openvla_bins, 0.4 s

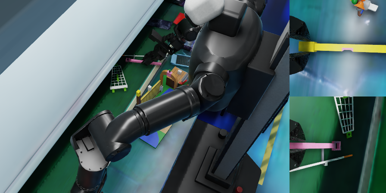R -10 -200 1638, -67 32 67, 16 -81 56, 15. L -199 476 1187, -3 55 83, -35 78 -53, 22. Camera 1265, 0 -56 -83

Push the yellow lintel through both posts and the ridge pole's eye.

128 128 128 128 128 128 33 129 129 128 127 129 126 56
